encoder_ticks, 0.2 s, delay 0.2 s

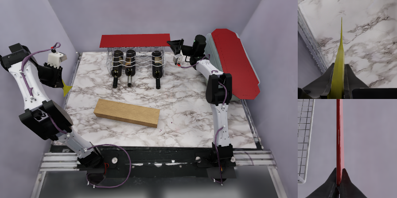R joints 7 146 122 25 -69 -91, 635 -86 212, 25 97 0, -1 0 100, 3. L joints 34 103 111 -80 26 54, 330 472 229, 46 -21 -87, -41 -91 0, 7. Camera -110 43 852, 49 -1 -87, -1 -100 0
2123,3708,3430,2331,1266,1013,3,2429,3221,3310,1136,2348,2657,7

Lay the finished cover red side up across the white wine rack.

2117,3745,3459,2315,1249,1000,0,2429,3221,3310,1136,2348,2657,0
